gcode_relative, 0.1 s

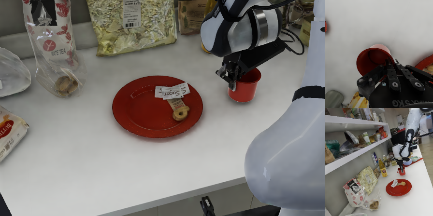R 561 -119 62, 3 -9 -100, -35 93 -10, 7. Camera -273 323 861, 69 -19 -69, -27 -96 0

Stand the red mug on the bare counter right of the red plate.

G91 G1 X-0.1 Y-0.2 Z-1.8 A0.0 B0.0 C0.0 S0.1
